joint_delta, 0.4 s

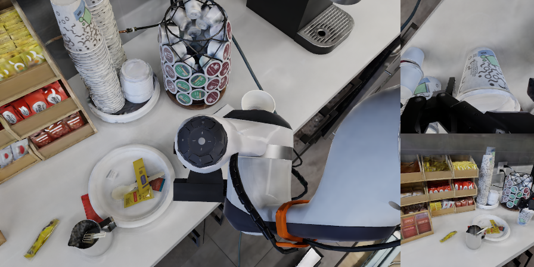R joints 25 4 -19 -143 -44 155 88, 513 28 117, 25 -27 -93, 69 72 -3, 88. Camera 294 238 805, 35 -29 -89, -65 -76 0

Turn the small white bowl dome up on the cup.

R554489510463016388986500
